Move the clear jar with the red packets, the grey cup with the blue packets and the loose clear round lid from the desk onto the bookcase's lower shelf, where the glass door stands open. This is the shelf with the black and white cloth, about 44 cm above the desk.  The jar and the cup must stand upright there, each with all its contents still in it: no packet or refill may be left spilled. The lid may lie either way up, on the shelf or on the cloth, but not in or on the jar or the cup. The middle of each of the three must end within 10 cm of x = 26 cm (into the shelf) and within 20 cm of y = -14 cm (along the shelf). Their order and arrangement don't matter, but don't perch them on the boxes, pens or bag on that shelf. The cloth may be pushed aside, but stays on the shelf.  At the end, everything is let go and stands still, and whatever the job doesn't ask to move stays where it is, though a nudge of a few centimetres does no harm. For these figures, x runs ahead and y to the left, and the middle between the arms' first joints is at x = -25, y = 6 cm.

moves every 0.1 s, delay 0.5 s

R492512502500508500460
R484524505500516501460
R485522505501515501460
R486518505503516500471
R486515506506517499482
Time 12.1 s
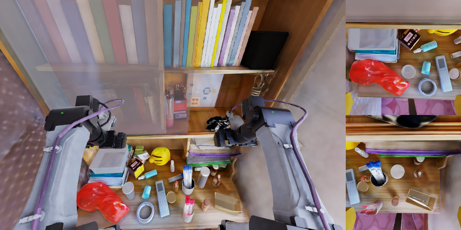C535 R563600342498588547600499505093 L436601338497588547600502504093

R479521503505516499500
R485514503505513500500
R488515506506516501500
R486517507507518501500
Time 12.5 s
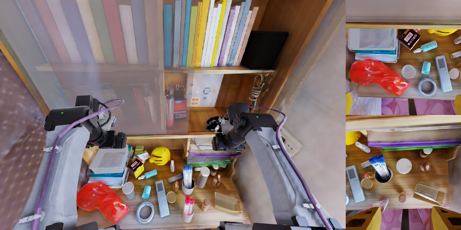C535 R557609342499591541600501498037 L436601338497588547600502504093

R479524506506519502500
R476526505506518502500
R478526505506518502500
R478528505506517502500
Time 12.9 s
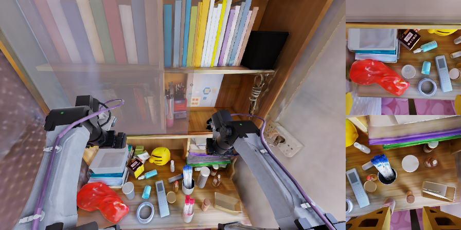C535 R550617341504592540599501489026 L436601338497588547600502504093

R485521506505514501500
R484524507504513501500
R482526507504512500500
R478532505503512500500
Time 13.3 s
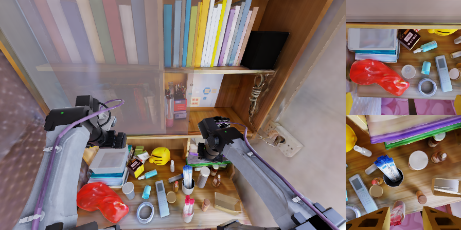C535 R542626341508591540597502477026 L436601338497588547600502504093

R485524504503510499500
R485523505503510499500
R483524506504510499500
R480530504503509499500
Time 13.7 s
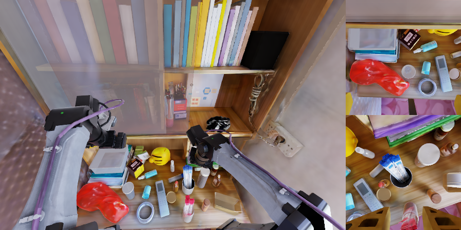C535 R535635341510591540594504467026 L436601338497588547600502504093

R479534503502510498500
R478534504503511498500
R481528505504510498500
R482530504504510498500
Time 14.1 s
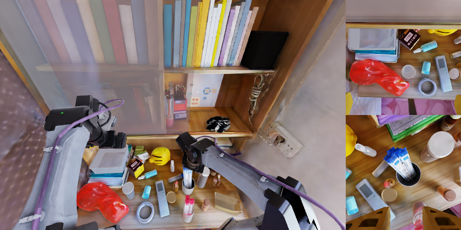C535 R528643341512591539592505460026 L436601338497588547600502504093

R483531503504511498500
R487527502503509498500
R487530499503510497500
R487531498504511497500
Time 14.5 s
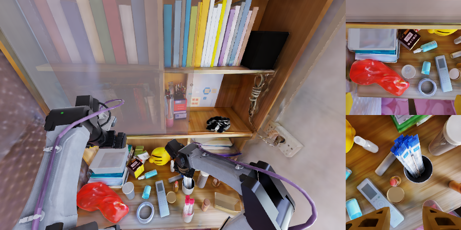C535 R519654340515592536589504455026 L436601338497588547600502504093

R491525498504509496500
R494526495504510496500
R496527493505511497500
R500532488504512496500
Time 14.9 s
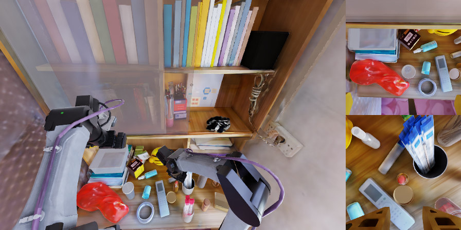C535 R512664340517592536586504448026 L436601338497588547600502504093

R504536483503511495500
R509533483503510495500
R511530485503508495500
R511528488503507495500
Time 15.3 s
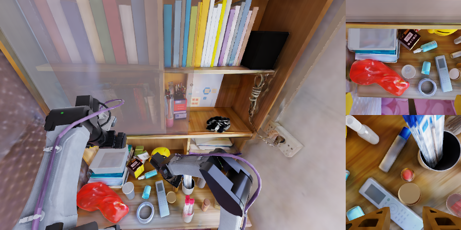C535 R507672339520591535581505442026 L436601338497588547600502504093

R511527489503505495500
R511525491502504495500
R512523492502503495500
R511516495502502495500
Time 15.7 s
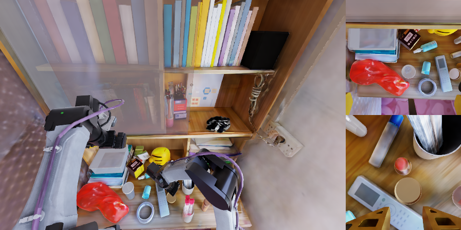C535 R506683334524591534576504435026 L436601338497588547600502504093

R511514496502501494500
R511512496501500494500
R511512495501500493500
R513512495501500493500
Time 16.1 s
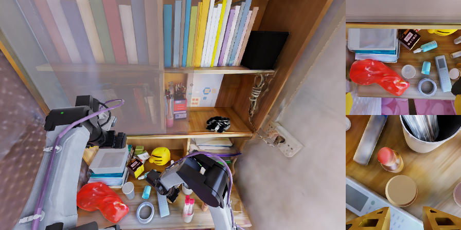C535 R507691331526591533573504432026 L436601338497588547600502504093

R513512495500500493500
R514510495500500493500
R514510494500500493500
R515509494500500492500
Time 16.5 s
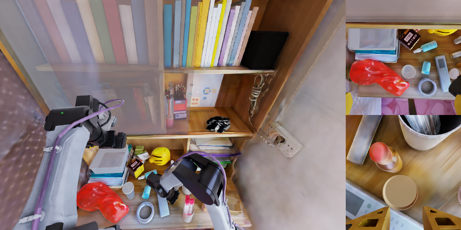C535 R507695330527591533572504431026 L436601338497588547600502504093

R515507494500500492500
R514505495500499492500
R513503495500499493500
R513503495500499493500
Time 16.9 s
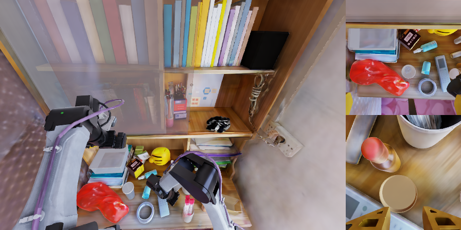C535 R507698330527590533572504431026 L436601338497588547600502504093

R513503495500499493500
R514503495500499493500
R512502495500500494500
R509501497500500495500
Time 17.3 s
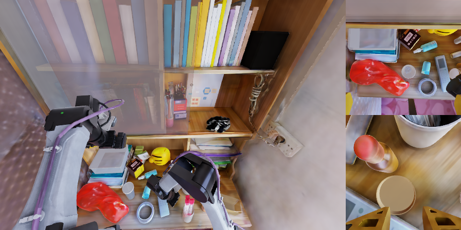C535 R507699330528590533572503430026 L436601338497588547600502504093

R506499498500500497500
R505499498
R504499498
R503499498
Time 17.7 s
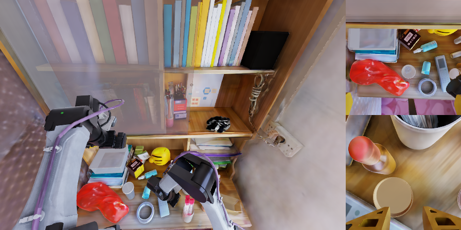C535 R509700329530590533572502431026 L436601338497588547600502504093

R502499498
R502500499
R501500499
hold
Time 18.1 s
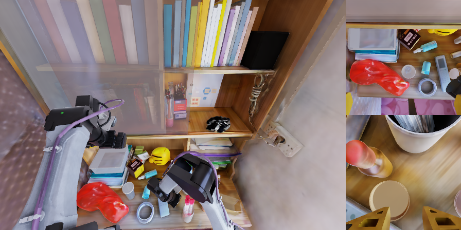C535 R510700329532588534572501431026 L436601338497588547600502504093

hold
R495514502501500502500
R491528504502500504500
R489528505503500504500
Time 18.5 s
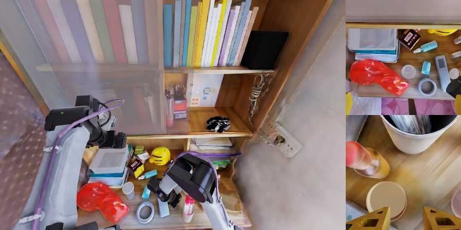C535 R511700329533588534572500431026 L436601338497588547600502504093

R489529506503500505500
R488528506503500505500
R489525506503500505500
R490521505502500504500
R485510509503500506500
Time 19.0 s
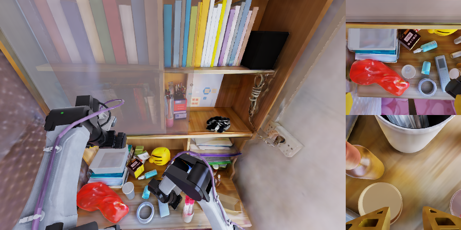C535 R512705328535588532572496431026 L436601338497588547600502504093

R484505510504500506500
R482503511504500507500
R483503510504500506500
R483503510504500506500
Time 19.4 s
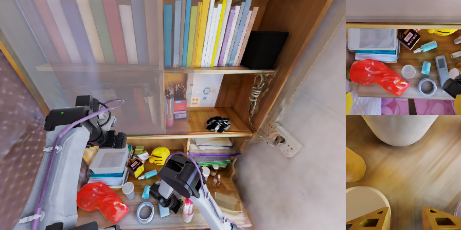C535 R515714326538588530572493431026 L436601338497588547600502504093

R483503510504500506500
R485503509503499506500
R489502506502499505500
R494502502501500503474
R497501500499500501474
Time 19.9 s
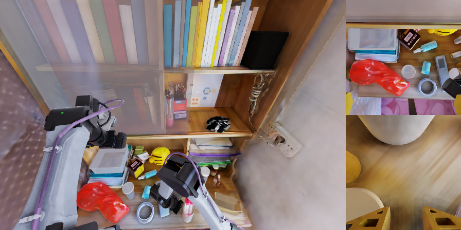C535 R515714326538587530572493431026 L436601338497588547600502504093

R499501498499500500492
R501500498
R503500497
R503500497
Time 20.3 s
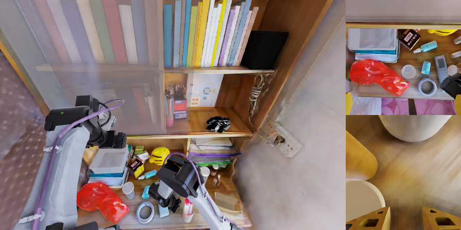C535 R511715328534588534572499430017 L436601338497588547600502504093

R507491494497500497500
R510481491496500495500
R513464489495500494500
R512448488496500495500
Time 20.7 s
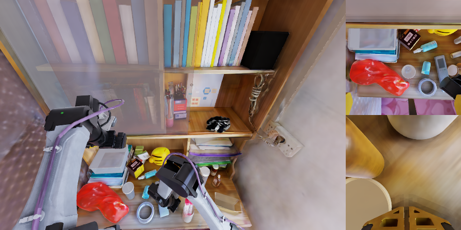C535 R510715329532588535572501431000 L436601338497588547600502504093

R510438489497501497500
R510437487498501496500
R508447488498501498500
R505454490499500499500
R505469492
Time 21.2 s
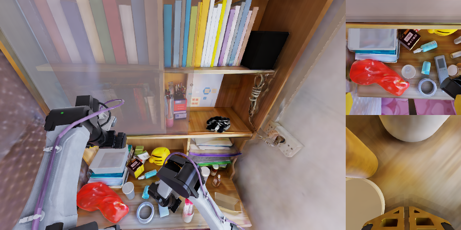C535 R511711328535588532572497431000 L436601338497588547600502504093

R506480494
R506488495
R505490496
R504491497
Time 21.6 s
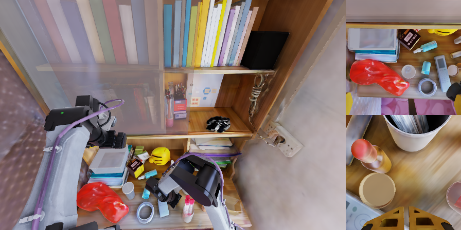C535 R509694327532588534572500431000 L436601338497588547600502504093

R503491498
R502491499
R501494499
R501497499
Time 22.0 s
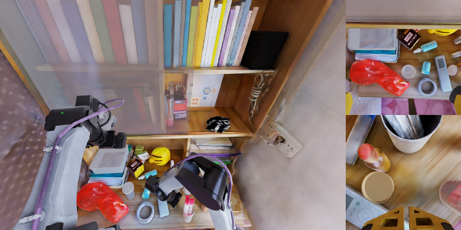C535 R510690326533588533573499431000 L436601338497588547600502504093

hold
hold
hold
hold
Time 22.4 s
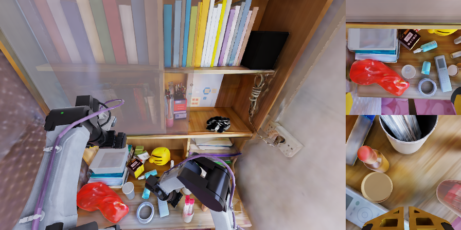C535 R510688325533588533572499431000 L436601338497588547600502504093

R493510511504495501528
R487519521507490501528
R487520522507490501518
R492528522507489498500
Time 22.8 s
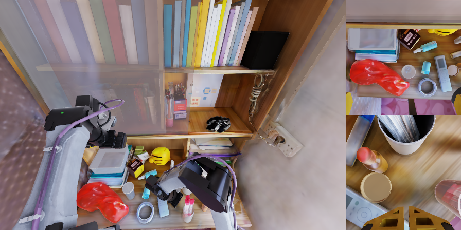C535 R511688325533588533572498431000 L436601338497588547600502504093

R496532522507490496500
R499535521507490496500
R501537519507492496500
R503534518506494496500
R505533516506496497500
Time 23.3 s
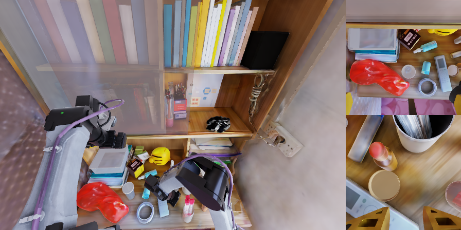C535 R507691328529588537576502435027 L436601338497588547600502504093

R506530514505497497500
R505527512505498498500
R505520511505499498500
R506519510505499498500
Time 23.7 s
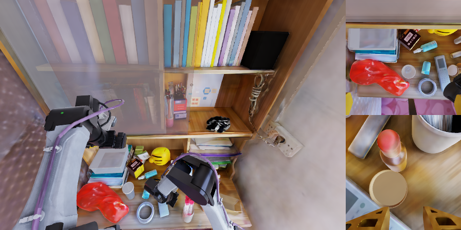C535 R505700330528587541581501442027 L436601338497588547600502504093

R506517510505499498500
R506517510504499497500
R507517509504500497500
R507516509504500497500
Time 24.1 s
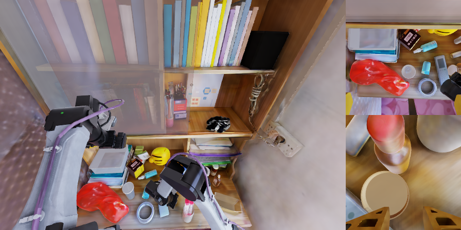C535 R506708331528586542583500444027 L436601338497588547600502504093

R505514510504500498500
R504513510504500498500
R504513510504500498500
R504512510504500498500
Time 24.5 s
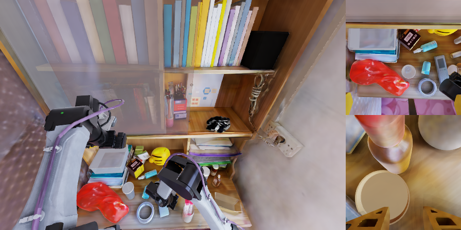C535 R506710331528586542583500445027 L436601338497588547600502504093

R505510510504500498500
R504508510504500498500
R504507511504500499500
R504507511504500498500
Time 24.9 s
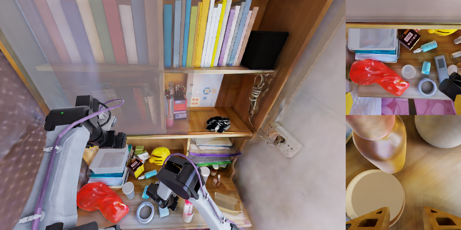C535 R507713331529586542583499445027 L436601338497588547600502504093

R504507510504500498500
R504506508504500498500
R502503506503499499500
R500500504
R500500502
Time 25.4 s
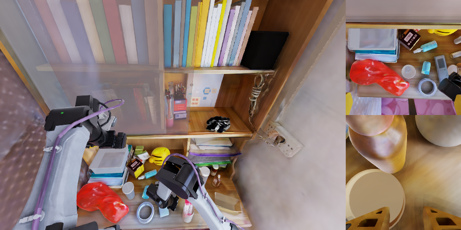C535 R507714331529586542583498445027 L436601338497588547600502504093

hold
hold
R501501498
R502501498
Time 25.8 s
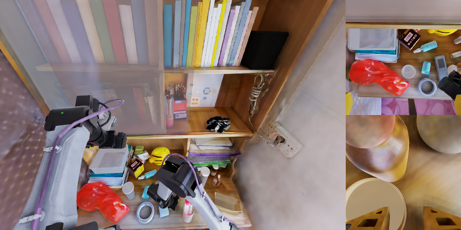C535 R508715333530584545583499445027 L436601338497588547600502504093

R501501498
R501501498
R501500498
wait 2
R501500499499501500495
R501500499499500500495
R501500499500500500494
R501500499500500500494
R501500499500501500494
R501500499500501500494
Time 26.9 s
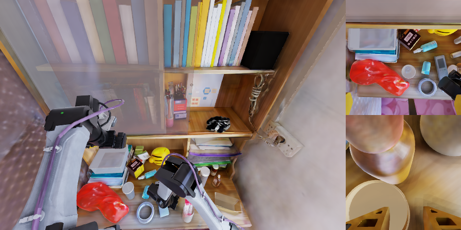C535 R508716334530584545584499445027 L436601338497588547600502504093

R501500499500500500494
R501500499499500500494
R501500499499500500495
R501500499500500500495
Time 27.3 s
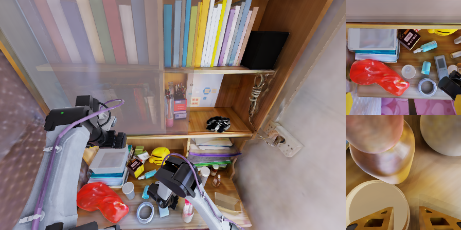C535 R508716334530584545584499445018 L436601338497588547600502504093

R501500499500500500495
R501500499499500500495
hold
hold
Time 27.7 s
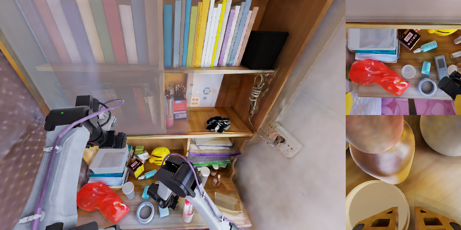C535 R508716334530584545584499445008 L436601338497588547600502504093

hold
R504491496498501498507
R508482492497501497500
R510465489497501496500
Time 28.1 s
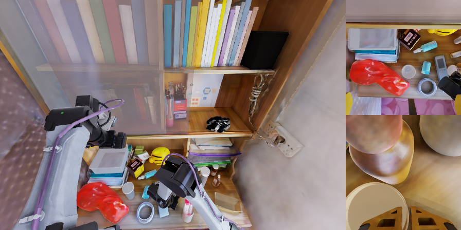C535 R508716334530584545584499445003 L436601338497588547600502504093

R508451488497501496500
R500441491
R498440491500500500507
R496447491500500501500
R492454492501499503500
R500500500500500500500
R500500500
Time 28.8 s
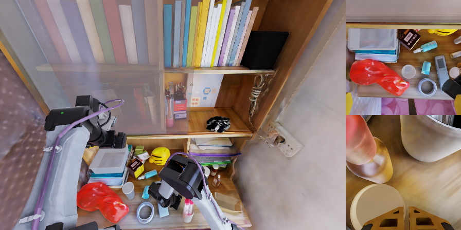C535 R511707331534584543583495444000 L436601338497588547600502504093

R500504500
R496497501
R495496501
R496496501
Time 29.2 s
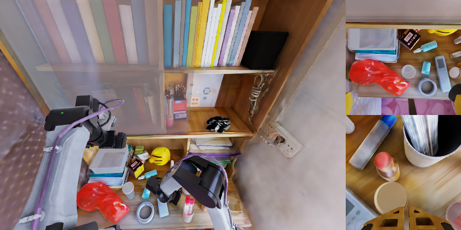C535 R510692331532584544583498444000 L436601338497588547600502504093

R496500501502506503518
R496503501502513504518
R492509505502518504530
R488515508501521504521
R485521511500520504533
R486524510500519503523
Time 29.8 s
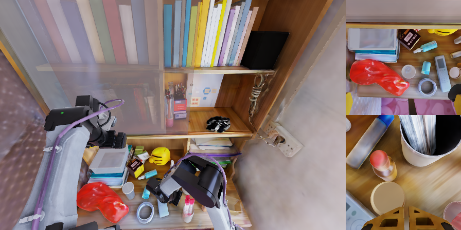C535 R511693330533584543582497443007 L436601338497588547600502504093

R490525507499515502524
R494526504498512501514
R497524501498508500507
R497522501498506500500
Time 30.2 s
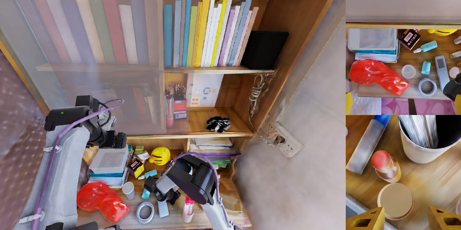C535 R508696333536584541573501432043 L436601338497588547600502504093

R496516501499504501500
R495514501499502502500
R495513502
R494514503
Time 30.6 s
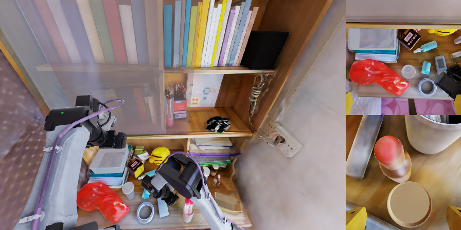C535 R505704336540584536563503423072 L436601338497588547600502504093

R494514503
R493514503500501502500
R492512504
R493512504
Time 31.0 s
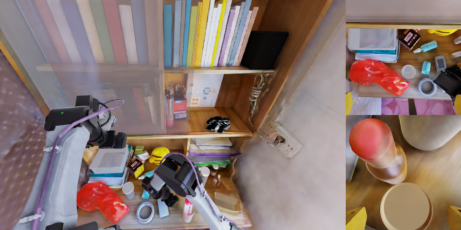C535 R506709335542584534561501421072 L436601338497588547600502504093

R493511503
R493509503
R493507503
R493506503
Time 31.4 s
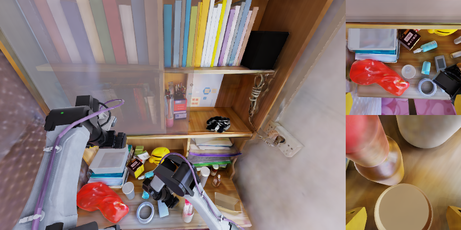C535 R506712335543584533561500421072 L436601338497588547600502504093

R493505503
R494505503
R494505503
R494505503
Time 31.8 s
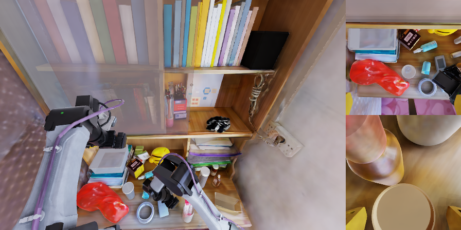C535 R506713335543584533561500421072 L436601338497588547600502504093

R495503502
R497501501
hold
hold
hold
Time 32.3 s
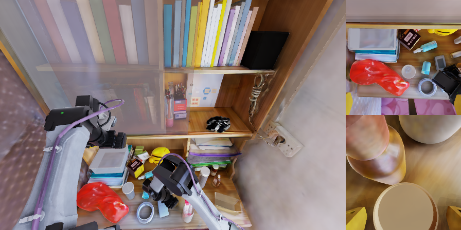C535 R505714335542584533561501421072 L436601338497588547600502504093

R501500501499500499494
R502500501499500499493
R502500501
R504500499
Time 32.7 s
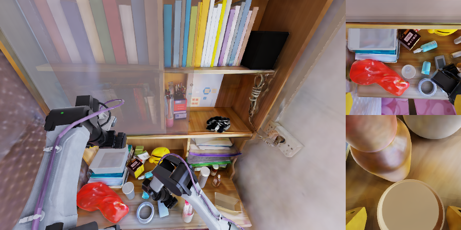C535 R504715335541585533560502420072 L436601338497588547600502504093

R503500498
R503500498
R503500498499500499488
R503500498499500499488
R503500498499500499492
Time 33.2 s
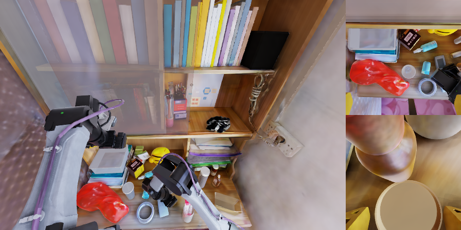C535 R504715336541585533560502420066 L436601338497588547600502504093

R503500498499500499493
R503500498499500499493
R506490495498500497490
R508480493497500496490
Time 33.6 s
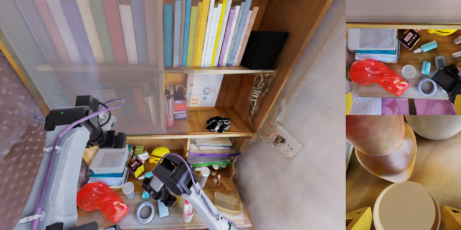C535 R504715336541585533560502420062 L436601338497588547600502504093

R509464490497500495490
R508448490497500496490
R502435493
R498431494
R495440495501500501490
R492450496502500502490
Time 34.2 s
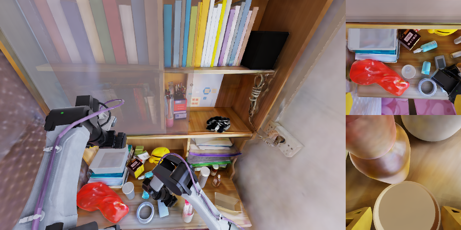C535 R506714335543585531560499420061 L436601338497588547600502504093

R492465498502500502490
R491476498502499502490
R493483498502499502490
R493485498502499502490
